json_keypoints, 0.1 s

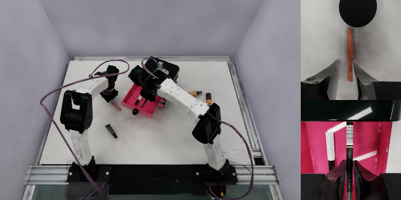R 340 18 191, 53 -7 -85, -45 -87 -21, 10. L 404 247 48, 24 30 -92, 74 -67 -3, 23. Camera -147 7 965, 51 0 -86, 0 -100 0
{"right": {"points": [277.2, 26.1, 293.1, 347.1, 30.7, 194.5, 333.8, 4.8, 188.4]}, "left": {"points": [374.6, 210.3, 158.7, 419.5, 232.5, 47.6, 387.8, 261.1, 48.7]}}

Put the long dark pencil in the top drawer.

{"right": {"points": [273.7, 33.6, 281.7, 350.5, 29.1, 189.1, 341.9, 11.6, 184.9]}, "left": {"points": [374.4, 209.8, 161.5, 420.3, 231.7, 50.7, 388.8, 260.4, 51.5]}}
